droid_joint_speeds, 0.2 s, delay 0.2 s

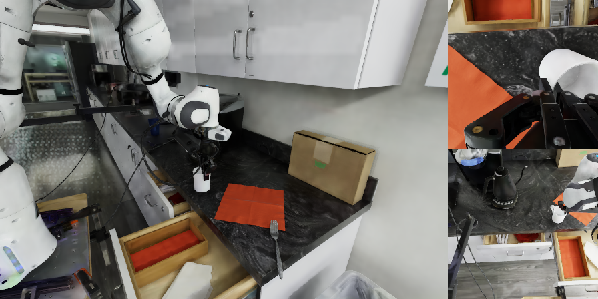R joints -13 24 21 -127 -11 151 17, 542 85 94, 0 4 -100, 2 100 4, 6. Camera 194 -592 511, 50 78 -37, 85 -53 2

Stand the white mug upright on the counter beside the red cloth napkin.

[0.03, 0.05, -0.04, 0.01, -0.03, 0.05, 0.03, 1.00]
